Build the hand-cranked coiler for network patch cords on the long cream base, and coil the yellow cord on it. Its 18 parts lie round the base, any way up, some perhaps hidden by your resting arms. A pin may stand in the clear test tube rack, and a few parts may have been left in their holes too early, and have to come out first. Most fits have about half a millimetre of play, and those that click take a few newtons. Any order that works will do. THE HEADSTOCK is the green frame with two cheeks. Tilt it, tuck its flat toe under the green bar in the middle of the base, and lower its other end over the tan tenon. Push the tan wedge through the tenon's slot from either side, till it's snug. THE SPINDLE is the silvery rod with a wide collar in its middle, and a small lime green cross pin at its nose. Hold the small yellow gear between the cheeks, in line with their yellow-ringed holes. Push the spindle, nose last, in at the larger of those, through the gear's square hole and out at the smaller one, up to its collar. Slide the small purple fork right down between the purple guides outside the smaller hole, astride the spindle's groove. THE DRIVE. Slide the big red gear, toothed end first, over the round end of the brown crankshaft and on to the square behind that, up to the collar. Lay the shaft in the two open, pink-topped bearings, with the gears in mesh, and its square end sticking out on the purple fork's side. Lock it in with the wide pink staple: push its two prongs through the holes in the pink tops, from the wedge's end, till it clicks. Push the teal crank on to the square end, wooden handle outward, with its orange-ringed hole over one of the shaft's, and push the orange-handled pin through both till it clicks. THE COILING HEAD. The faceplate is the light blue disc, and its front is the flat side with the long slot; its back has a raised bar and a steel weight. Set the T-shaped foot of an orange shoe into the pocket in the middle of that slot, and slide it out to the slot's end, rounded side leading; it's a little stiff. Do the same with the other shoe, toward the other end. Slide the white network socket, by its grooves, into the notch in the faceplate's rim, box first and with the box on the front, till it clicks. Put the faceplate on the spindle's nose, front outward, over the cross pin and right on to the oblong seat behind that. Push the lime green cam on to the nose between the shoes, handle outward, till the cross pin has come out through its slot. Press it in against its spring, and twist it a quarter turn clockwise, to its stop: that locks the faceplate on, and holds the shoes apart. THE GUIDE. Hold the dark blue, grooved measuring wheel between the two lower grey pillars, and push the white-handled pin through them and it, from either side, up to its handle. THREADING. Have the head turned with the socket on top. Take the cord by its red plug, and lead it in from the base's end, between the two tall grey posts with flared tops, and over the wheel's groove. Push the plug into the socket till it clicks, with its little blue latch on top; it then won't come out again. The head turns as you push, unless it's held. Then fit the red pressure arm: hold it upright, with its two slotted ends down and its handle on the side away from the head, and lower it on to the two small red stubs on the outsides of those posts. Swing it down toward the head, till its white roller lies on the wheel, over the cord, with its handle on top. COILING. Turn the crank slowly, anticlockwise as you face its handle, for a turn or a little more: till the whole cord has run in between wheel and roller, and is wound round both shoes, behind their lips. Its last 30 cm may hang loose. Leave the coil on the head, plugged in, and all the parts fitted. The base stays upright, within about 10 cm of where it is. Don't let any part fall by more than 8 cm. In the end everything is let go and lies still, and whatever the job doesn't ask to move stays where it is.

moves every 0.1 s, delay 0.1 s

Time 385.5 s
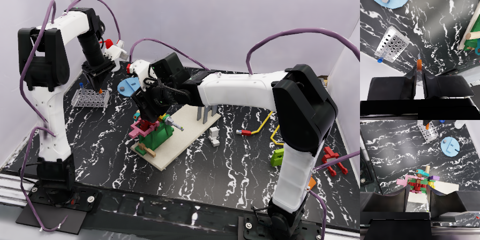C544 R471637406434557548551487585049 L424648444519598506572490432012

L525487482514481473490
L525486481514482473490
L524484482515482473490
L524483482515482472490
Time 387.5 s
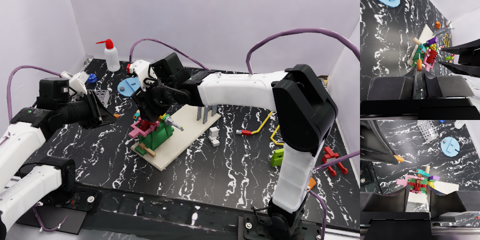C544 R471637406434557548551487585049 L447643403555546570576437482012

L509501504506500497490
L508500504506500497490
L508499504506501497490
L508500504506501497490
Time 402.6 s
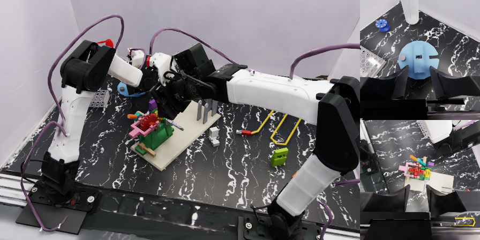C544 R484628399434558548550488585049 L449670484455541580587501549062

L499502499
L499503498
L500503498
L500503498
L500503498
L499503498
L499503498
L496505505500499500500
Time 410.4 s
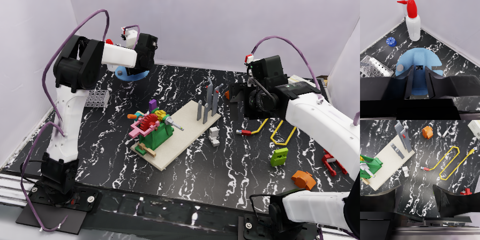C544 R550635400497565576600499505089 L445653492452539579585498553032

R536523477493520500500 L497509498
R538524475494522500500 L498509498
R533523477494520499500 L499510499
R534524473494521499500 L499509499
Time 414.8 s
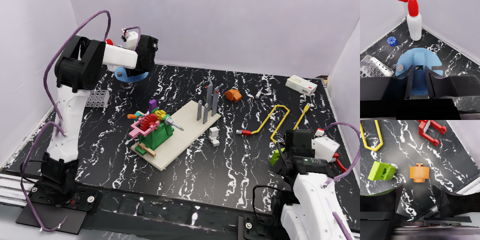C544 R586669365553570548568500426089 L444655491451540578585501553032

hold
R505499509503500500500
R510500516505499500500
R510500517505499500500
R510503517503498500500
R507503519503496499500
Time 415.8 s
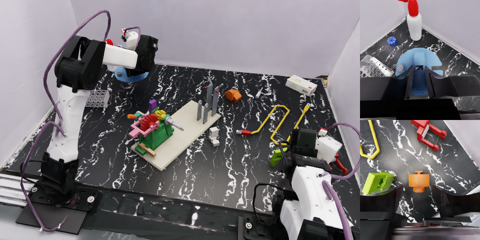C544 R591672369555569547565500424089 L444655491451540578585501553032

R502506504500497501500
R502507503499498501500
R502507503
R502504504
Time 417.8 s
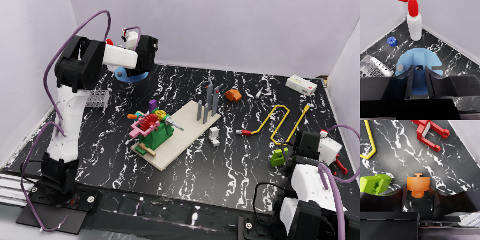C544 R592675370553570548567500426062 L444655491451540578585501553032

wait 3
R498490492496501501490 L514501495498505494490
R497479485492502501490 L528502490495510487490
R491467489493498498490 L539499484493513481490
R487457497496494495490 L547493480492515477490
R488465500498494494490 L539490483494512480490
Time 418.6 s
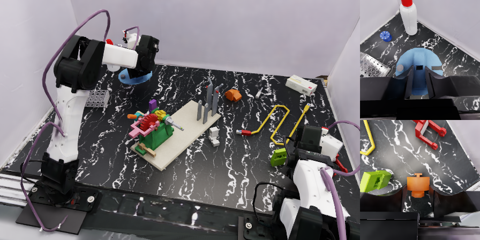C544 R590670368551573545569496427062 L450657489460547579588495547032

R484470502499492492490 L539488481494511480490
R482473504499490491490 L539489478492510479490
R484475506500491492490 L533491480493509482490
R483470510502491491490 L536487476492509480490
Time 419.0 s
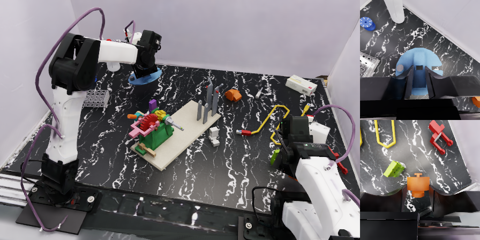C544 R581662371545571554582490444062 L461655482479559578590481538032

R481469511502491491490 L538483474492509478490
R482473509502491492490 L533484477492507481490
R480472511502489492490 L534482473491507480490
R480470510502489492490 L535482469490507480490
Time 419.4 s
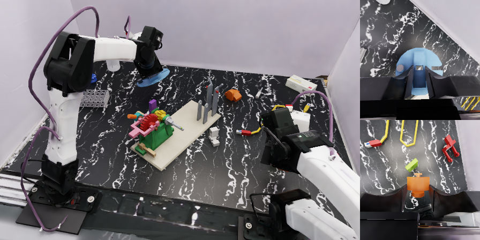C544 R573656373540569560589486456062 L468652477492566575589471535032

R483473510502491492490 L531482474492506482490
R477471512502488493490 L532477471491506481490
R478472511502488492490 L532476468490506480490
R481473510503490493490 L527479471490506482490
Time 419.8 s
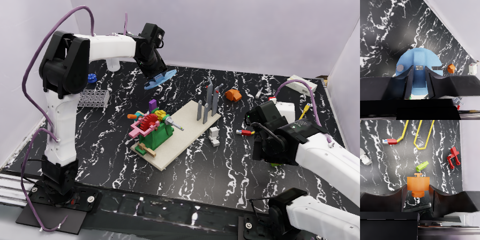C544 R565651376534568565594480472062 L476649468506573568586461533032

R477471512503488493490 L528477468489506482490
R477471512502487492490 L529476465488506481490
R479473511502488493490 L526478467488505483490
R476472512502486492490 L527475464487505483490
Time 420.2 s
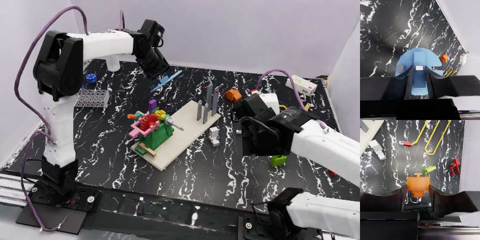C544 R555644379524568569596476490062 L483644458521578559581452534032

R476472511502485491490 L526473461486505482490
R478473510502486492490 L523474465487504484490
R476470512503485492490 L523470463486504483490
R476471512502484491490 L522468460485504483490
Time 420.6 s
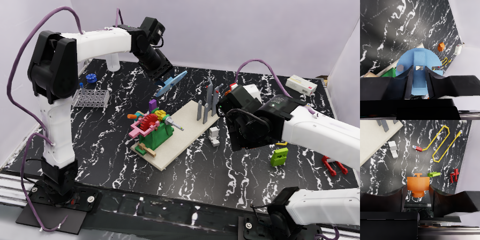C544 R546640381517568571595470506062 L487641448531582549576448539032

R476473510502484492490 L520470463486503484490
R473472510502483492490 L520467460485504484490
R472472510501482492490 L520465458484504483490
R473475509500483493490 L518468462485503484490
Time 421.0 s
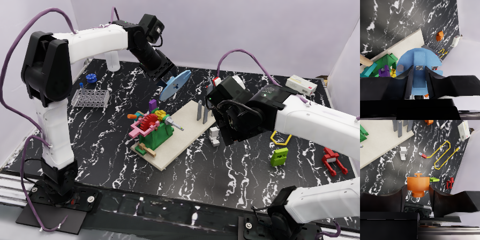C544 R538633384510567573590463522062 L491635438542583537571445544032

R470474509500482493490 L518467460484503484490
R469475508499480493490 L518466457482504483490
R471476507499482494490 L516471461484504485490
R469475507499481494490 L516471457482504485490
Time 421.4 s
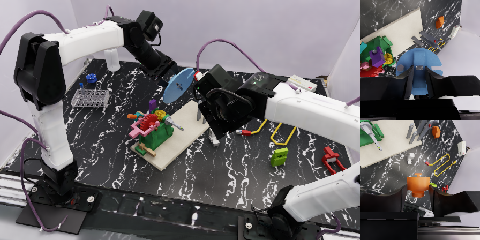C544 R531628386503568573584459536062 L494629429550582527566443550032

R468475507499480493490 L515472454480504485490
R472477505499482494490 L513478459481504487490
R471477506499482494490 L510482458480504488490
R474479505499483494490 L508487459480504489490
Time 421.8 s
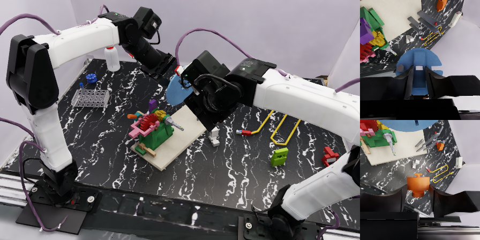C544 R521622388493570571573455552062 L498621418561578516559442556032

R474479505500483495490 L507490460480504490490
R479482503500487496490 L506490466483504492490
R483484502501489497490 L506489473486504493490
R485484503501492498490 L504491478488503494490
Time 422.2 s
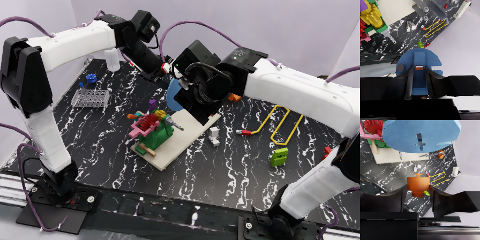C544 R515619390488572568563452561062 L498619410565575506557446562032

R486485503501493499490 L503493480489503495490
R487486503501494500490 L503494481490503496490
R488487502502495500490 L503494482491503496490
R489487502502495500490 L503495482491503496490
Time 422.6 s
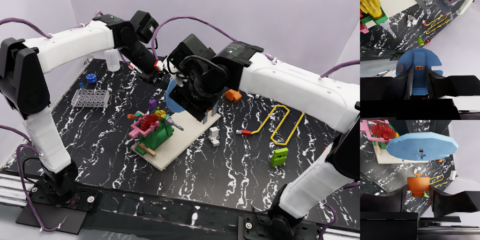C544 R512617391485572568559451565062 L498619408567575503556447564032

R488486502502496501490 L503495483491503496490
R489486503502496501490 L503495484491503496490
R491488502502497501490 L503495486492503496490
R493490501502498501490 L503496487493503497490
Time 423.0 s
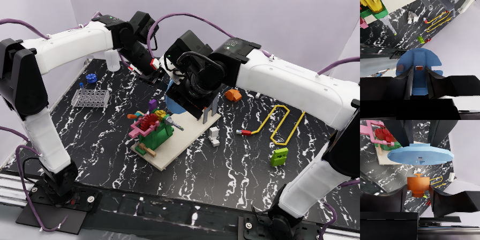C544 R510615392484572567557451566062 L498618406567574501556448565032

R495491500 L503496488493503497490
R495491500 L504496489494503497490
R495491500 L503496490494503497490
R494491500502499502490 L503496490494503497490
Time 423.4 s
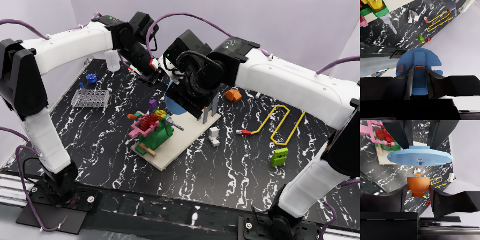C544 R510615392484572567556451567062 L498618405568574500556449565032

R495492500 L503496491494503497490
R497495501 L502497493496502498490
L502498496497501499490
hold
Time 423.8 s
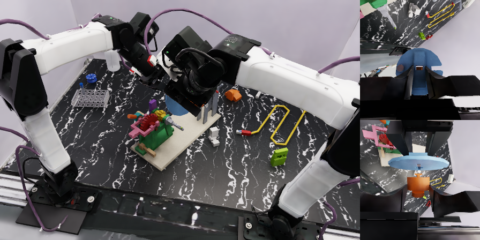C544 R508613392482571568556451567062 L499617403569572495556450566032

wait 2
L500501502
L501501502
L501500502
L501500502
L501501502
L500500502
L500501502
R502500501 L500501502
R502499501 L501500502
R500500503 L500500502
R498500505 L500501502
R496501507500501500490 L500500502
R494500507
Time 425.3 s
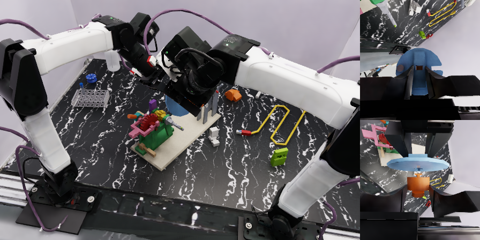C544 R508613392482571568556450567062 L499617403569572494556451567032

R495499505
R497498504
R499498502
R499498502
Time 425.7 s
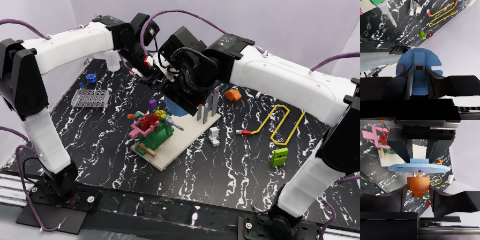C544 R507614393483572567555450567062 L499617403569572494556451567032

R499498502
R500498502
R499498502
R500498502
R499499502
R500499502
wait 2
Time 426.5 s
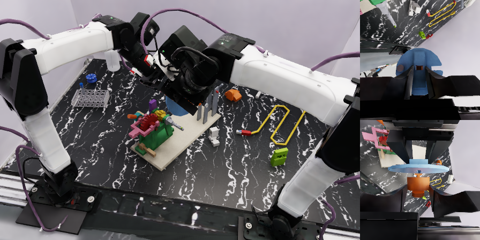C544 R507613393482571568556450566062 L499617403569572495556451567032

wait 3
R500501501499500499490
R499502502
R499503503
R499505503499501498490
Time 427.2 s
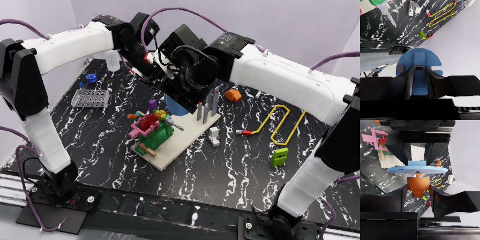C544 R507613394483571568556450566062 L499617403569572495556451567032

R497504504499500499490
R494502504500500501490
R494501502
R494500500500499501490 L501499498
